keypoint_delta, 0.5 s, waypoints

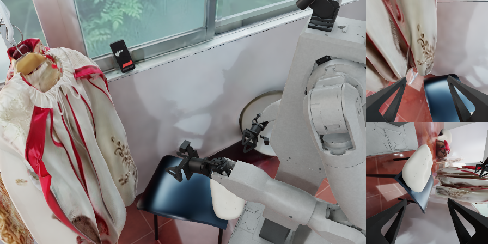R 348 1157 1120, -57 36 -74, -30 -93 -22, 89. L -35 867 757, -81 35 47, 49 -1 87, 89. Camera 1301, 0 66 76, 100 0 0

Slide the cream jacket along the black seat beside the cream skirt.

R497510499512507504523519484 L502502500
